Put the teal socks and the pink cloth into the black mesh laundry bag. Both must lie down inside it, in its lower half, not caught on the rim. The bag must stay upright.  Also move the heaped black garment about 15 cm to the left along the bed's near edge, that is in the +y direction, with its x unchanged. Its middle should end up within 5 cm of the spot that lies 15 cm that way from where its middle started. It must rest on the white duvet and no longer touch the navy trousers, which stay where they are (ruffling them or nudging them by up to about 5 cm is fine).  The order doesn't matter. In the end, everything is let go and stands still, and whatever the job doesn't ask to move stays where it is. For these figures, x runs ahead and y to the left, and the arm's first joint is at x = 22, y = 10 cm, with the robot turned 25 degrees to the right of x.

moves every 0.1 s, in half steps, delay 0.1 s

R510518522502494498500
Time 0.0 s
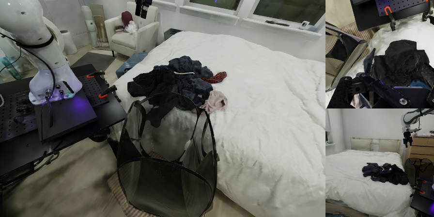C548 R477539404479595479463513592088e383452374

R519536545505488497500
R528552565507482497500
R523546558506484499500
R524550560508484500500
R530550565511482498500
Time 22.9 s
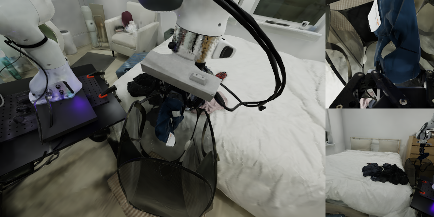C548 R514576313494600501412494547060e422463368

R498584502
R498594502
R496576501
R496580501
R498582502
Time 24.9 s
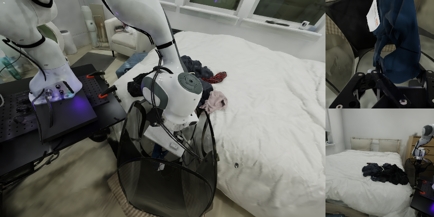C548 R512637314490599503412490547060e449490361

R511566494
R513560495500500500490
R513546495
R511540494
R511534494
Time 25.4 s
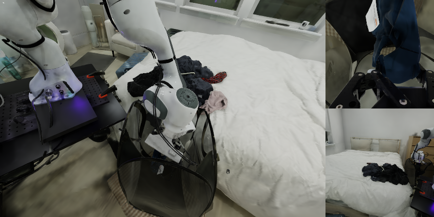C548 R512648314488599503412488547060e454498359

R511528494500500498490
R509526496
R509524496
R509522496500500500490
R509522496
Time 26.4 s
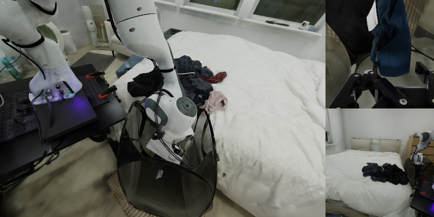C548 R513656314488599503412488546073e456505358

R506500499500500498510
R506500499
R504502499
hold
hold
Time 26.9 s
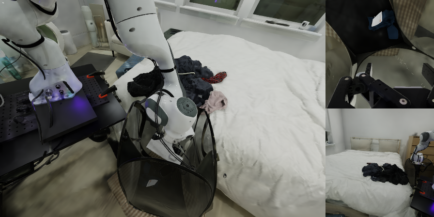C548 R513656314488599503412488547088e456505358

hold
hold
hold
hold
hold
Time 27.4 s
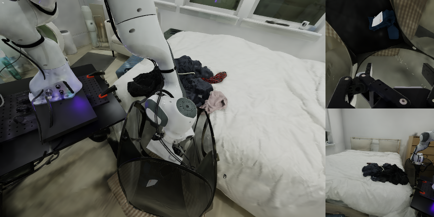C548 R513656314489599503412488547088e456504358

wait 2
R500450500
R500402500499500496500
R498356502
R487324503499500496500
R471356510
R460354518
R455354519499500506500
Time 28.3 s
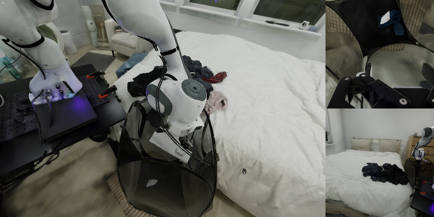C548 R519636311495600502412495547088e450492359

R455342519497494505500
R458328518497490504500
R457322520495482503500
R455368519497486504500
R453372521495482503500
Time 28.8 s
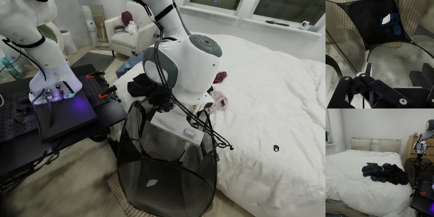C548 R519609311497600500409498541088e439477363

R455370521493476503500
R459356522491468502500
R475346542492462500500
R488346559492458500500
R499380575492462500500
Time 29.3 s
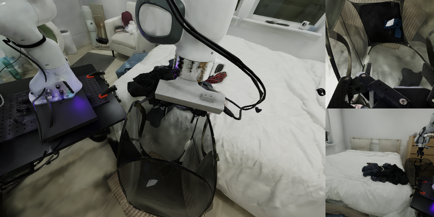C548 R520584313501600495403502524088e426466366

R508416583492466500500
R513448586493470503500
R501474564495478505500
R506488560493480505500
R514492560493480505500
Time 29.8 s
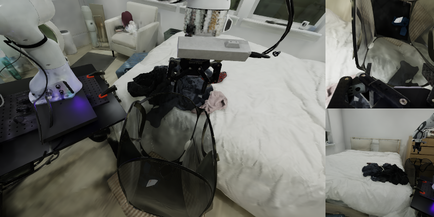C548 R527570327506599492400506504088e419461370

R525490568491480502500
R523490556493484503500
R529494557491484502500
R535498556491484502500
R544500562490482500500
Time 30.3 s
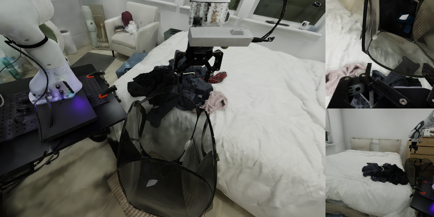C548 R533568340508599491401507492088e420461373

R537504550491484502500
R541504551492484500500
R544504554490484500500
R551504561490482500500
R541504549490484500500
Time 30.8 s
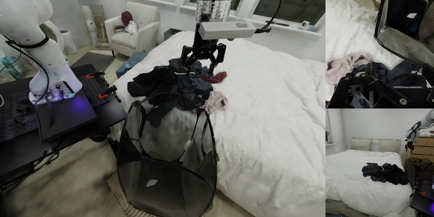C548 R541568352510599490402508481088e423463376

R545508552490484500500
R549512551490482500500
R557516559488478498500
R548514546490482498500
R550524547488482498500
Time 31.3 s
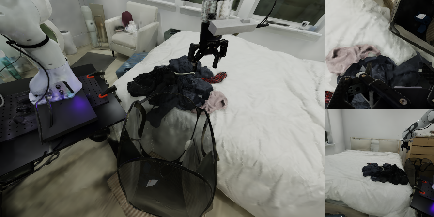C548 R550569364513598489405509470088e428466379

R552532545488480498500
R557540550488478498500
R547534540490482498500
R548544536488480498500
R550552533488478498500
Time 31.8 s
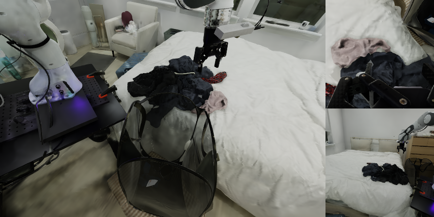C548 R558575375517598488410510458088e435471382

R554562536488476498500
R545552528490482498500
R544562523488482498500
R545566519489480496500
R547576520489478496500
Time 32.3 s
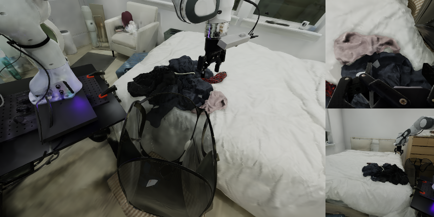C548 R566586381520597487416510447088e442479384

R540562516491482496500
R538568514491482496500
R540572512491480496500
R540578512491480496500
R535566509490484498500
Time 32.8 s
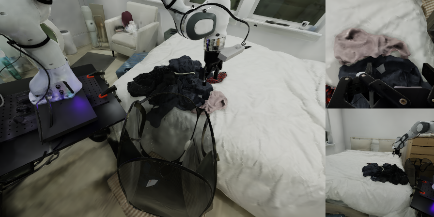C548 R572599384524596487423511437088e449487385

R533562509492484498500
R531552506493486496500
R529544506493488496500
R525536505495488497500
R522530504495490497500
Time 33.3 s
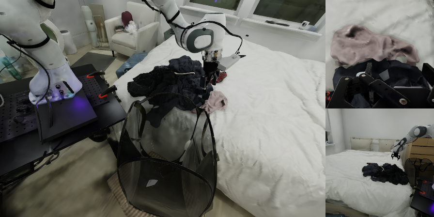C548 R576610386527595486429510431088e454495386

R520524504494492499500
R516520503494492499500
R515518505494492499500
R513518505496494499500
R513520505496494497500
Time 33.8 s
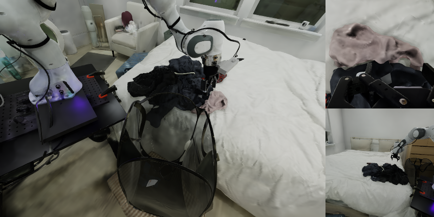C548 R578615386528595486432510428088e456500386

R512516502496494497500
R510510502496496499500
R508506502496496499500
R506500501
R504500503
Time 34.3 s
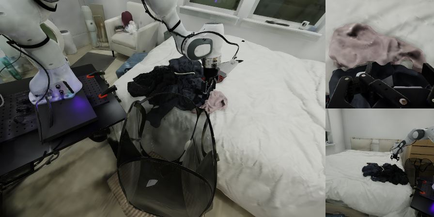C548 R580617386529595487433510427088e457502386

hold
hold
hold
hold
hold
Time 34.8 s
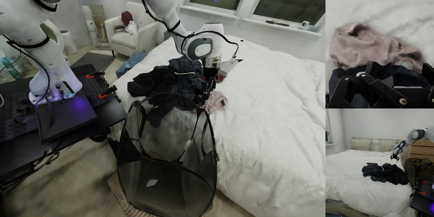C548 R580617387529595486434509425088e457502386

hold
hold
hold
R510526492498504498500
R522552484495504495500
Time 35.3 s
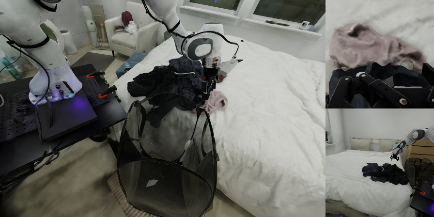C548 R580617387529595486434509426088e458503386

R529570477495504493500
R538584473494504489500
R544586472495504487500
R546578475495504487500
R538554483494502489500
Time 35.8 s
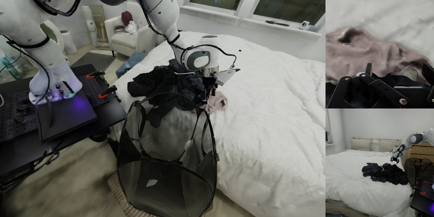C548 R583630383532593483431510428088e461513386

R537542487496502491500
R535532491495500493500
R532528492497500495500
R526522491
R522520490
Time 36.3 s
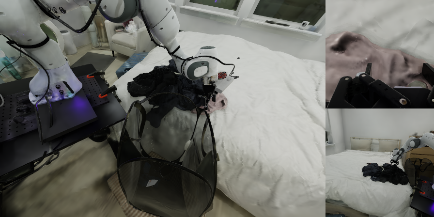C548 R587639381534592482431512429088e463524386

R518518491
R516516493
R513516495
R511516494
R511518496
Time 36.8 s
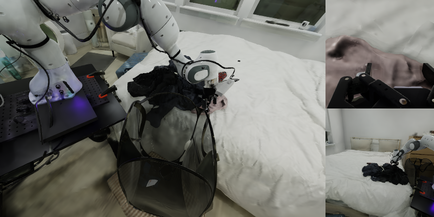C548 R590642380536592481431512429088e463530385

R509514498
R506510499
R502508500
R500506502
R500506502
